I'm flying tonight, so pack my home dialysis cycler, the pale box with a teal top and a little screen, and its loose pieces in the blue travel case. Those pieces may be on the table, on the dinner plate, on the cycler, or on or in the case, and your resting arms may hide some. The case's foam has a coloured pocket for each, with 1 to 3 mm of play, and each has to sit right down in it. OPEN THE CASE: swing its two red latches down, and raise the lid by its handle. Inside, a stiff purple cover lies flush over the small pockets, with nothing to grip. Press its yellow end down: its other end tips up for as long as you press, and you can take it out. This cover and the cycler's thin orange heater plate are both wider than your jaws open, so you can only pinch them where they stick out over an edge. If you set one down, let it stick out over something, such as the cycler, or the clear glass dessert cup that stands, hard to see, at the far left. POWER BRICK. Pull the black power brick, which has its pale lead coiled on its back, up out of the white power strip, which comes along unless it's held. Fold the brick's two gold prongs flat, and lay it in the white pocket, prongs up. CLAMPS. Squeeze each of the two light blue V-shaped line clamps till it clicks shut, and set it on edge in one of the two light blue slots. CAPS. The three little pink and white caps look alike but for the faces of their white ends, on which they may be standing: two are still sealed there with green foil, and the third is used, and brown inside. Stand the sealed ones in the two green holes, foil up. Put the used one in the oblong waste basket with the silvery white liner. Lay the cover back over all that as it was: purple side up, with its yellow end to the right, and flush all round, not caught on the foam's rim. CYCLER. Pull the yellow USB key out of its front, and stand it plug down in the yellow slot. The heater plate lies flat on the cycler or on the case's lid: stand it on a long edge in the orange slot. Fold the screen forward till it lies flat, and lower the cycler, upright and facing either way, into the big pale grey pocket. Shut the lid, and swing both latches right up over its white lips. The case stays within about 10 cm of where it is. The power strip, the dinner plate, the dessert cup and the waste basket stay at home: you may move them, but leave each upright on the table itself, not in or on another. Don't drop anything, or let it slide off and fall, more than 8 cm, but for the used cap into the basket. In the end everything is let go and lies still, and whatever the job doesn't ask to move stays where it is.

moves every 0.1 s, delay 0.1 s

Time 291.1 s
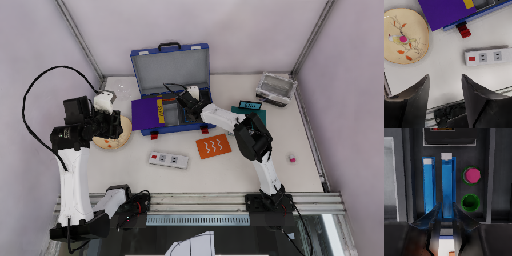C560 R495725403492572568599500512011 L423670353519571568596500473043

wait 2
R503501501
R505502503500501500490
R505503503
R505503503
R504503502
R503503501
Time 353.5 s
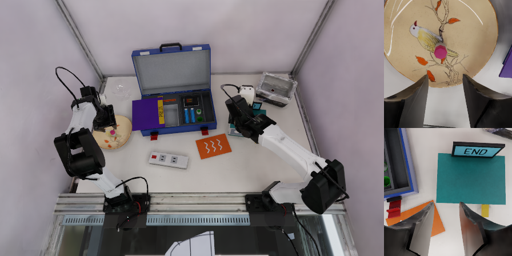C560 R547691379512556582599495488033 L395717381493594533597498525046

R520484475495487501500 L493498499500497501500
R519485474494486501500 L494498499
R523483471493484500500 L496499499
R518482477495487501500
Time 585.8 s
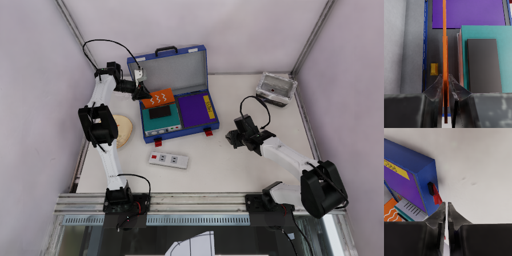C560 R536721367489581557518558420000 L445702417587547518520500402004

hold
L499500499
L499501499
L499502499
L500503499
L500505500
L501507501
L500505501
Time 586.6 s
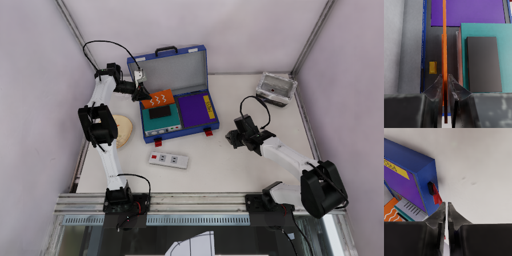C560 R536721367489581557518558420000 L444703416587547518520499402004

L500505501
L500505501
L500504501
L501502501
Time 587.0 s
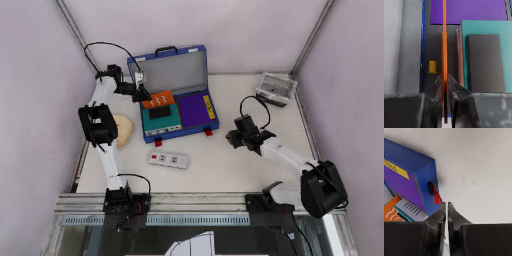C560 R536721367489581557518558420000 L444705416587547518520499402004

hold
hold
hold
hold
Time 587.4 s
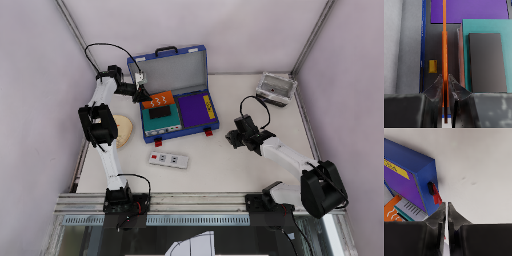C560 R536721367489581557518558420000 L444706416587547518520500402004

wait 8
L498499499
L496499499
L494499499
L493500498
L492500498
L491500498
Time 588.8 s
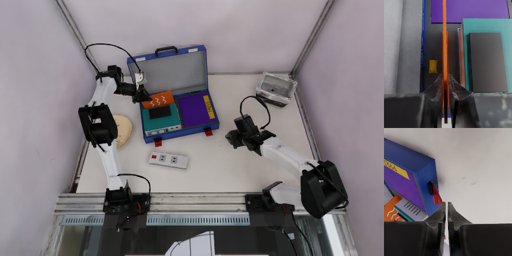C560 R536721367489581557518558420000 L444706416586547518520500402004

L492499498
L494499498
L497503499
L498507499
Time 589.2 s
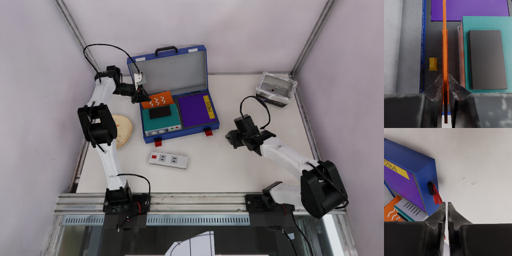C560 R536721367489581557518558420000 L443706416586547518520500402004

L498511499500501501497
L499514500
L500514501500500503497
L502517501499500505497
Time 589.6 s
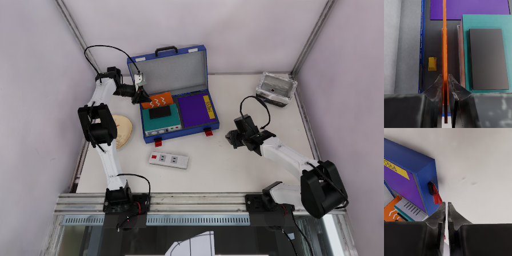C560 R536721367489581557518558420000 L443708416587547518520500402004

L503518502498500507497
L502515502498499508497
L501515502498499508497
L501516502498499508497
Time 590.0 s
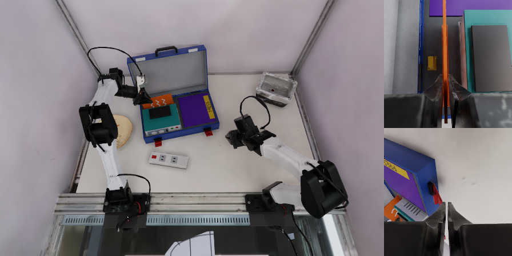C560 R536721367489581557518558420000 L444711416585550518520501402004

L502514502498499508497
L502514502497499507497
L501511502498499506497
L500508502498499504497
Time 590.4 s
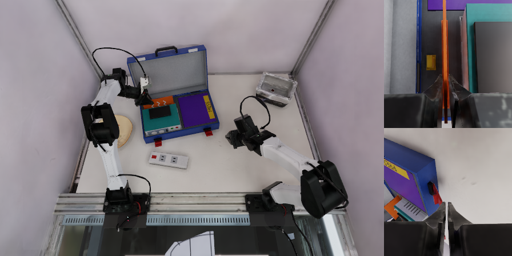C560 R536721367489581557518558420000 L445714416582554517520501402004

L500507502498499503497
L499506501
L499506501
L499506501
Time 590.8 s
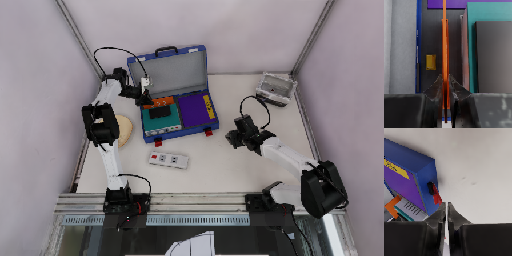C560 R536721367489581557518558420000 L445714416581556517520501402004

L499506501
L499505501
L499504501
hold
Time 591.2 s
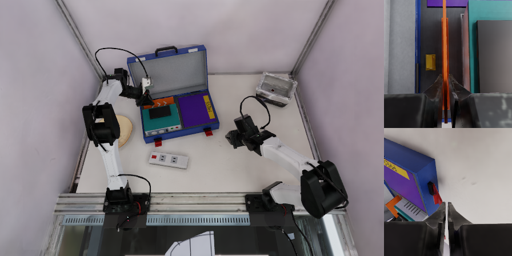C560 R536721367489581557518558420000 L446716416580557517520500402004

hold
hold
L499500500500500500517
L499500500500500500517
L499500500500500500515
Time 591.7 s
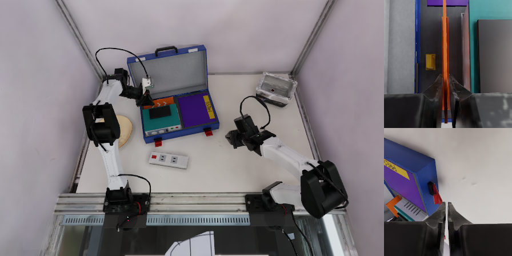C560 R536721367489581557518558420000 L445716416580558517521500402012

L501497500
L502496500
L502495500
L502495500
L502485500
L502475499
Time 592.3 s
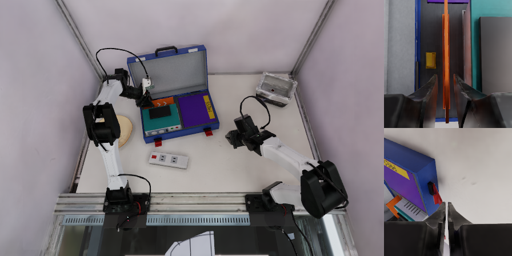C560 R536721367489581557518558420000 L445716417579559517521500402020

L502467498500499498500
L501465495498498497500
L503470492495494493500
L504470492494489489500
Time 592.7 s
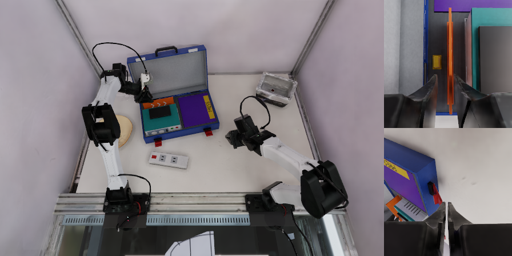C560 R536721367489581557518558420000 L445709418579558519522502402020

L507471492493485484500
L507468494494481481500
L506464499496479480500
L504464504498478479500
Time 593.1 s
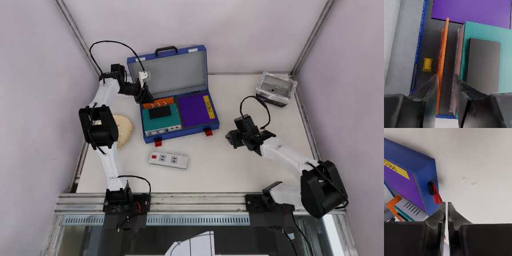C560 R536721367489581557518558420000 L447706415582553524535488407020

L504465507498477479500
L504466508498477479500
L505465511499477479500
L505464512499478479500
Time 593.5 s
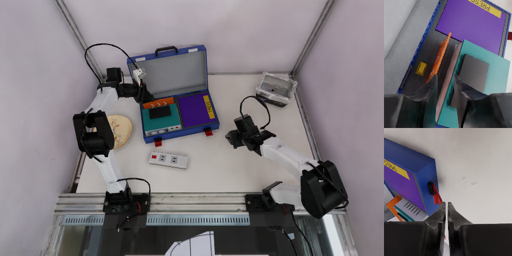C560 R536721367489581557518558420000 L448702415582542539552473419020

L505464514500477480505
L504464515499477481505
L504465516499476482500
L503465517499475482500
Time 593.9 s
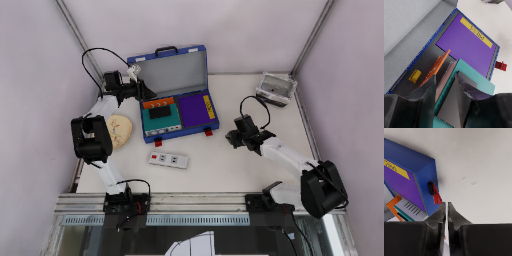C560 R536721367489581557518558420000 L449697417578531554562457434024

L505466517499475482500
L505466516499474482500
L504466517499474482500
L502465517499473482500
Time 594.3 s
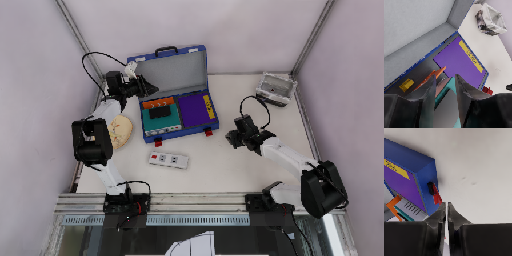C560 R536721367489581557518558420000 L452692421570525567566442453024

L501465517499473482500
L499466516499472482500
L498467516499472482500
L498467515499472482500
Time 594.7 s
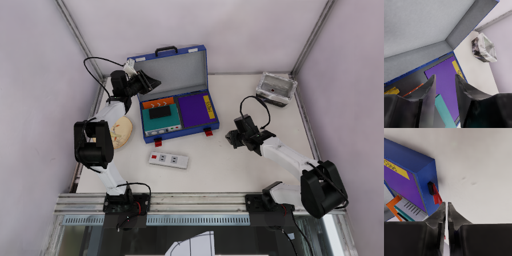C560 R536721367489581557518558420000 L454687425556522580565429473024

L497467515499472482500
L497466516499472482500
L496463517499471481500
L495459518500471481500
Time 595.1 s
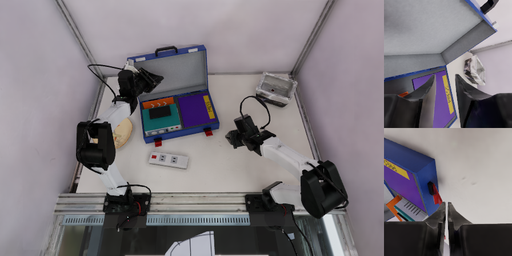C560 R536721367489581557518558420000 L457685428541523588558419494024

L494456521500471481500
L494459522499471481500
L494465523498471481500
L495475525495471481500
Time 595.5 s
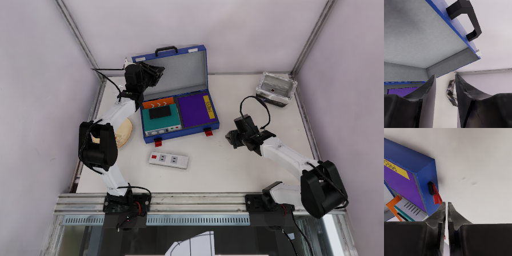C560 R536721367489581557518558420000 L459677433526521594546411507024

L496484526493471482500
L495489526491471482500
L495488525491471482500
L494487524492471482500
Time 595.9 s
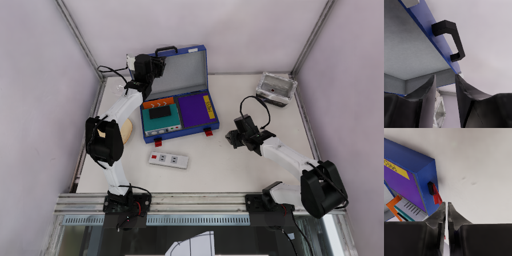C560 R536721367489581557518558420000 L462670440508524597527406521024

L494488523492471482500
L494491521491471483500
L492498513492478488500
L489505504494484494500
